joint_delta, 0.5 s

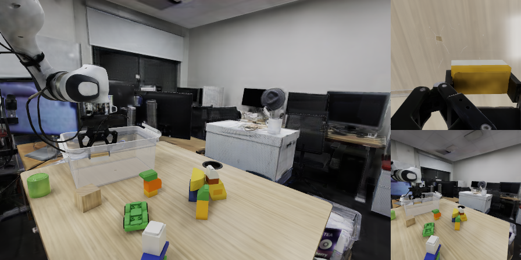R joints 5 9 10 -135 0 144 -56, 488 142 63, -1 2 -100, -95 31 2, 64. Camera 135 -585 356, 79 57 -23, 59 -80 5

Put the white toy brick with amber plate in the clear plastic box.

R509550493492462560505460
